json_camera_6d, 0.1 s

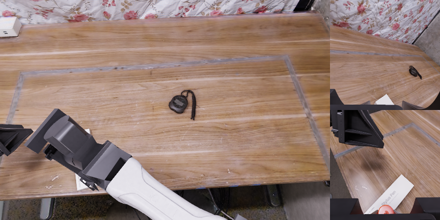R -229 119 635, -65 -2 76, 48 -78 40, 24. L -380 56 660, 55 -60 57, 78 13 -61, 56. Camera 760, 0 -48 -88
{"right": {"position": [-0.229, 0.119, 0.635], "rotation": [-0.585, -0.626, -0.516, 0.483, -0.780, 0.398], "gripper": 0.024}, "left": {"position": [-0.380, 0.056, 0.660], "rotation": [-0.296, -0.786, -0.542, 0.778, 0.131, -0.615], "gripper": 0.056}}

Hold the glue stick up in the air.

{"right": {"position": [-0.237, 0.135, 0.648], "rotation": [-0.603, -0.624, -0.497, 0.476, -0.782, 0.403], "gripper": 0.013}, "left": {"position": [-0.385, 0.050, 0.649], "rotation": [-0.286, -0.781, -0.555, 0.794, 0.131, -0.594], "gripper": 0.055}}
